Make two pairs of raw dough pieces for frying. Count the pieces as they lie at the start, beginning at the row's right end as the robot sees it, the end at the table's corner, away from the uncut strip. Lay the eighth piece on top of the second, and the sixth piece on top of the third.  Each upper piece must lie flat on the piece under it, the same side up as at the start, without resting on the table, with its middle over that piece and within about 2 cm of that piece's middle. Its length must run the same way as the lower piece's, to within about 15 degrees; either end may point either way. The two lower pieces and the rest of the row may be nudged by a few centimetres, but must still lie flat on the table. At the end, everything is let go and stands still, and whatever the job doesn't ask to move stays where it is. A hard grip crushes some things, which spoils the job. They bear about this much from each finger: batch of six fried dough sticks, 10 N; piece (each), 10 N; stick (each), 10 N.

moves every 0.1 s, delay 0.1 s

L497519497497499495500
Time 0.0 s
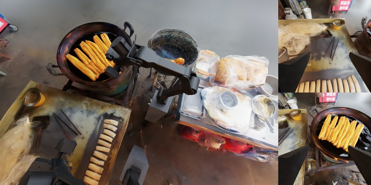C570 R460634339429563531540500592087 L409633224429564528535498594087

L494568489491497481500
L501624476484496464500
L523654462481495452500
L550647453482495449500
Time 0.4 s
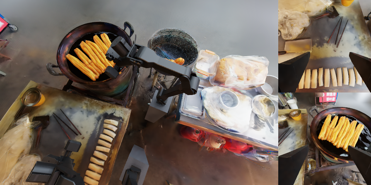C570 R460634339429563531540500592086 L411674215462592511530501595087

L563613458487495455500
L551567473492497471500
L523526489497499488500
L505505498
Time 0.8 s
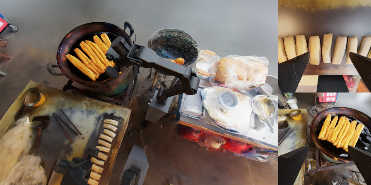C570 R460634339429563531540500592086 L430704204504600498526501596087

hold
hold
hold
L500504499500500500460
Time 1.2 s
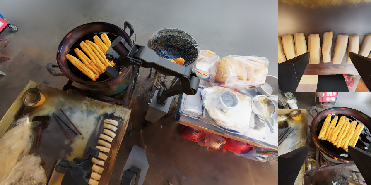C570 R460634339429563531540500592086 L430705204505600498526501596087

L501507499500501500460
L501510498500501500460
L501510498500500500482
L501510498
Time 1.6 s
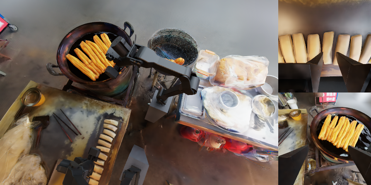C570 R460634339429563531540500592086 L430708203505600498527501596030

L502510499
L502510498
L501509498
L501507499
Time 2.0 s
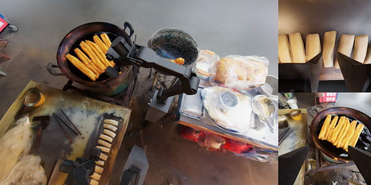C570 R460634339429563531540500592086 L431712203505600498527501596030

L500504499
L500504500
L500506500
L501507500
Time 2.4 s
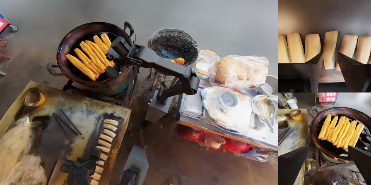C570 R460634339429563531540500592086 L431713202505600498527501596030

L500507500
L500506500
L501505500
L501503500500500500495
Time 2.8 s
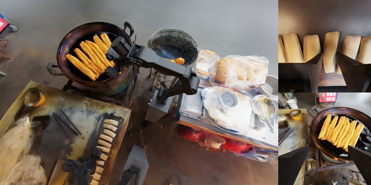C570 R460634339429563531540500592086 L431716202505600498527501596030

L501501500500500500495
L501502500
hold
hold
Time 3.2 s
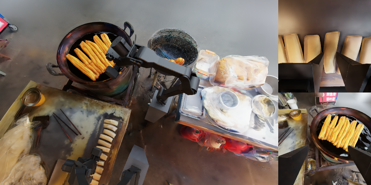C570 R460634339429563531540500592086 L431716202504600497527501596025

hold
L501497500
L502493500
L501488500
L500486501
L499485501
L499486500
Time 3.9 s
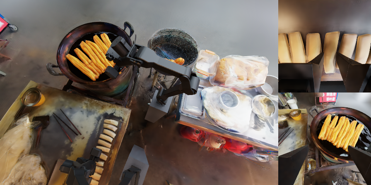C570 R460634339429563531540500592086 L431711202505600498527501596025

L499491500
L500497500
hold
hold
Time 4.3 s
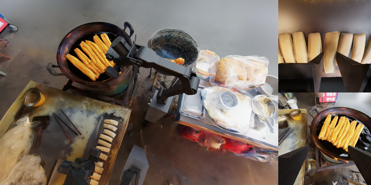C570 R460634339429563531540500592086 L431708202505600498527501596025

hold
L500500503
L500500513
L500500527500499500500
L501499539
L505499548500498500500
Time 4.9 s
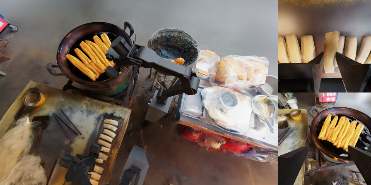C570 R460634339429563531540500592086 L431708209504600497527501596025

L510499554
L517500557500498500500
L521500555500497500500
L523500550
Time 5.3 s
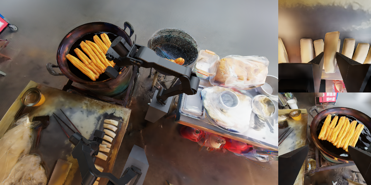C570 R460634339429563531540500592086 L437708234504600497524502597025

L523500542
L520500532500499500500
L513500519
L505501508
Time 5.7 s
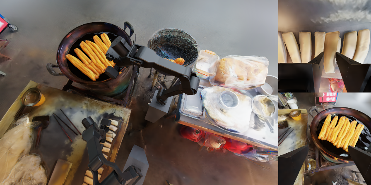C570 R460634339429563531540500592086 L444708246504600497522503597025

hold
hold
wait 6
L502500506
L504500511
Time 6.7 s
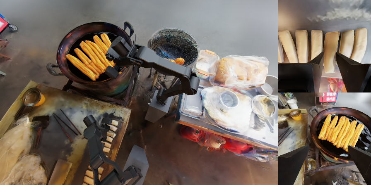C570 R460634339429563531540500592086 L445709248504600496522503597025

L504499514500501500500
L504500511
L503502510
L503503511
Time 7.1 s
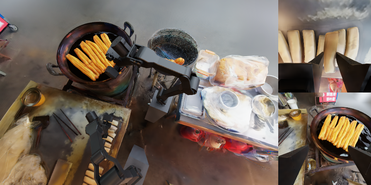C570 R460634339429563531540500592086 L446709252504600496523503597025

L504504510
L502502507
L502504506
L501505506
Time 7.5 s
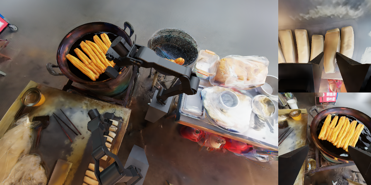C570 R460634339429563531540500592086 L447710256504600496523503597025

L501505504
L500504502
L501505501
L501504500
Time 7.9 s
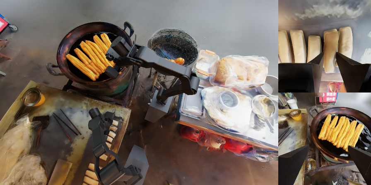C570 R460634339429563531540500592086 L447712257504600496523503597025

L500503499
L500501500500501500507
L500501500500501500507
hold
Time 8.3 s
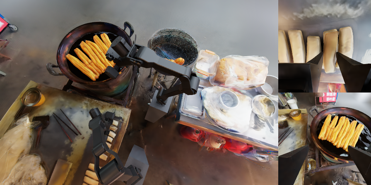C570 R460634339429563531540500592086 L448713257504600496524503597032

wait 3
L500496500
L501493499
L500488500
L499486501
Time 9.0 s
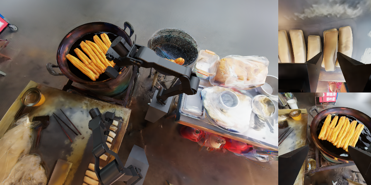C570 R460634339429563531540500592086 L448711257504600496524503597032

L499485501
L499491501
L499497500
hold
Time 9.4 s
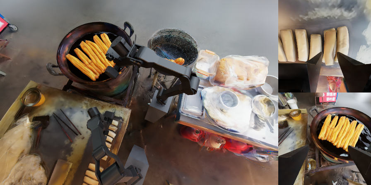C570 R460634339429563531540500592086 L448707257504600496524503597032

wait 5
L496501492
L485501472500498500500
L475504446500497500500
L475507428500497500500
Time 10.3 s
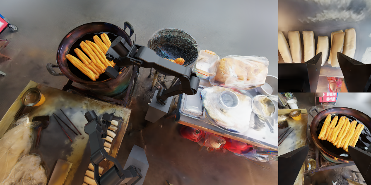C570 R460634339429563531540500592086 L444707250505600496522503598032

L483508425500497500500
L492507436500497500500
L499505458
L500502483
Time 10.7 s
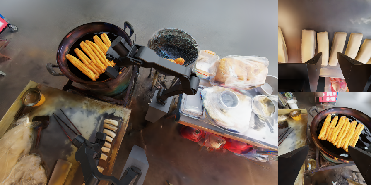C570 R460634339429563531540500592086 L439710223505600497518502598032

L500501497
hold
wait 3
L498505501500498500500
L496509502
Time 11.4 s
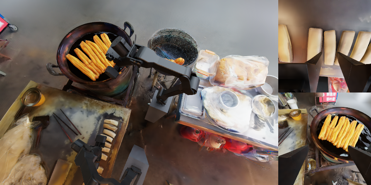C570 R460634339429563531540500592086 L438710221505600497518502598032

L498507502
L500506500
L501507500
L500508500
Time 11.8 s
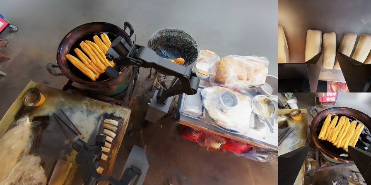C570 R460634339429563531540500592086 L438713221505600497516502599032

L500507500
L500506499
L500505500
L501503499500499500495
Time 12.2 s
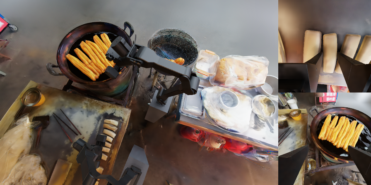C570 R460634339429563531540500592086 L438716221505600498516502599032

L501502499500499500495
hold
hold
L501501499
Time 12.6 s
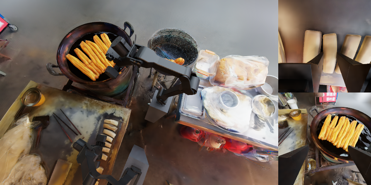C570 R460634339429563531540500592086 L438716221504600498516502599027

hold
L501497499
L502493499
L501489500
L500486501
L499485501
L499485500
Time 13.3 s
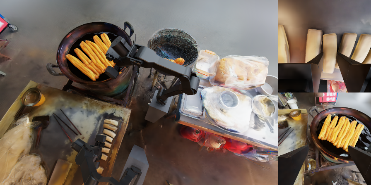C570 R460634339429563531540500592086 L438711221505600498516502599027

L500491500
L500497500
hold
hold
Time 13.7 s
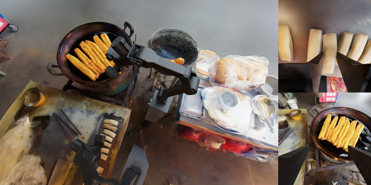C570 R460634339429563531540500592086 L438709221505600498516502599027

L502500511500505500500
L508501536500514500500
L515500556500521500500
L517501549500518500500
L509500523500508500500
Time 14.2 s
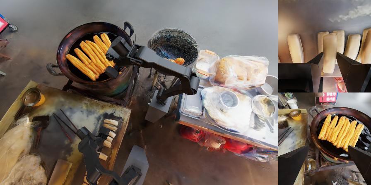C570 R460634339429563531540500592086 L442709236504600497535502594027

L502501504
hold
hold
hold
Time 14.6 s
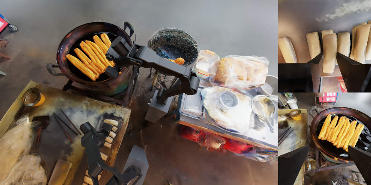C570 R460634339429563531540500592086 L443709239504600496539502592027

L503500505
L505499511
L506500514
L503500509
L503502508
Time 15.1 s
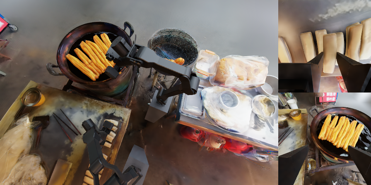C570 R460634339429563531540500592086 L445709243504600496538502592027

L504504510
L504504509
L503505506
L502506505
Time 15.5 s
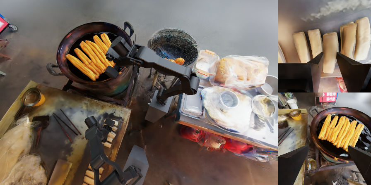C570 R460634339429563531540500592086 L446710246504600496538502592027

L502507503
L501506502
L500504500
L500503499
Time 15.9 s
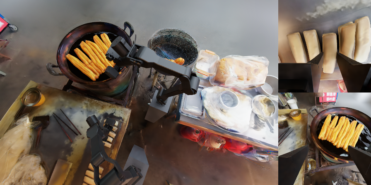C570 R460634339429563531540500592086 L447713247504600496539502592027

L500501500500500500506
L501500499500500500506
hold
hold
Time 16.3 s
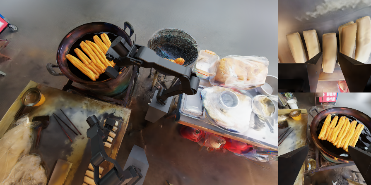C570 R460634339429563531540500592086 L447713247504600496539502592033

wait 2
L500497500
L500493501
L499489501
L499488500
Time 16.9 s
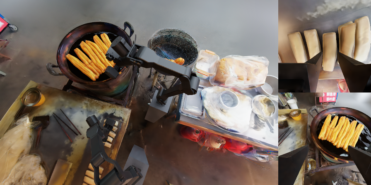C570 R460634339429563531540500592086 L447711247504600496539502592033

L500488500
L500488500
L499486500500500500540
L499485500500500500540
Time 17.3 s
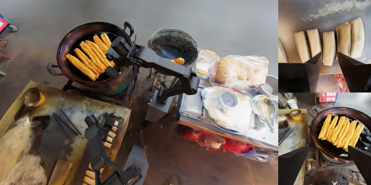C570 R460634339429563531540500592086 L447706247504600496539502592040

L500488501500501500540
L500494500500500500518
L500498500500500500505
hold
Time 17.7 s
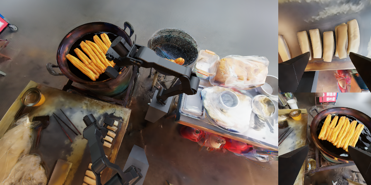C570 R460634339429563531540500592086 L447703247504600496539502592087

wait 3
L499494501
L498479502
L498463503
L500454501
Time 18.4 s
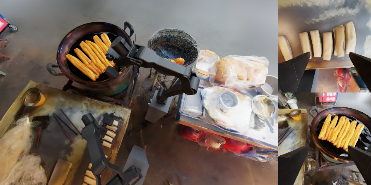C570 R460634339429563531540500592086 L446697248504600496538502592086

L502456498
L502469497
L501487499
L500498500
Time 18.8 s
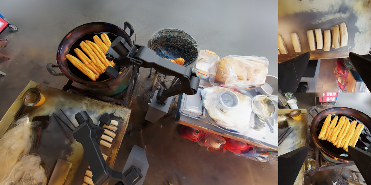C570 R460634339429563531540500592086 L446683248504600496538502592086

hold
hold
hold
hold
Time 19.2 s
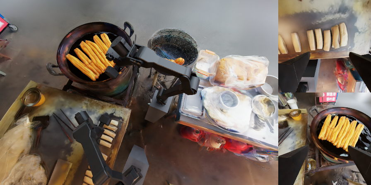C570 R460634339429563531540500592086 L446682248504600496538502592086

hold
hold
hold
hold
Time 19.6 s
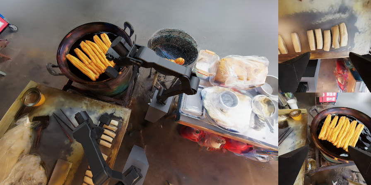C570 R460634339429563531540500592086 L446682248504600496538502592086

hold
hold
hold
hold
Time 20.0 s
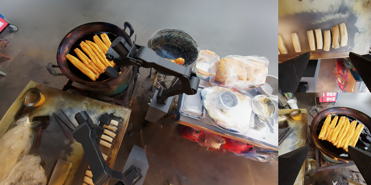C570 R460634339429563531540500592086 L446682248504600496538502592086

done
